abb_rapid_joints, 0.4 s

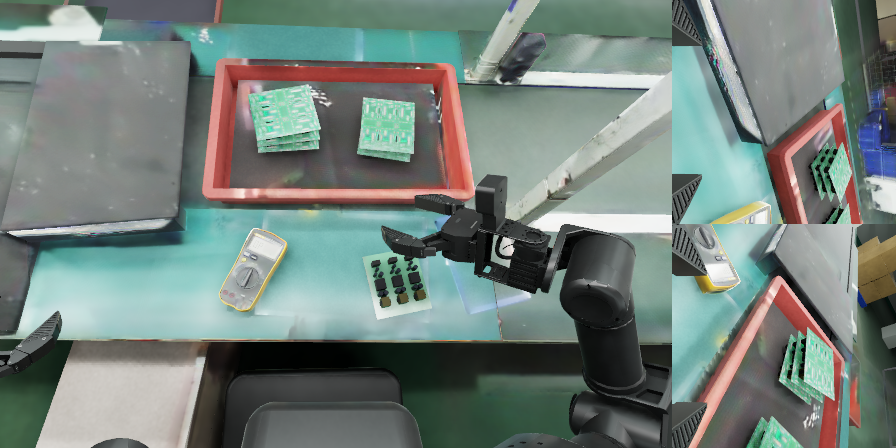R joints -12 -51 -10 -130 -94 71 -4, 436 -139 198, 46 71 -53, 68 -67 -30, 108. L joints 36 26 82 -145 26 66 -72, 269 465 216, 77 -27 -58, -34 -94 -2, 108. Camera 165 7 869, 35 -5 -94, 0 -100 5
T_ROB_R: MoveAbsJ [-12.1,-51.0,-10.1,-130.0,-94.1,70.9,-3.9], vmax, fine, tool0;
T_ROB_R: g_MoveTo 107.8;
T_ROB_L: MoveAbsJ [35.9,26.3,82.0,-145.5,25.7,66.1,-72.4], vmax, fine, tool0;
T_ROB_L: g_MoveTo 107.8;

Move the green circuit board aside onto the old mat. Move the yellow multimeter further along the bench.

T_ROB_R: MoveAbsJ [-21.7,-58.1,6.2,-124.1,-115.5,70.3,-26.3], vmax, fine, tool0;
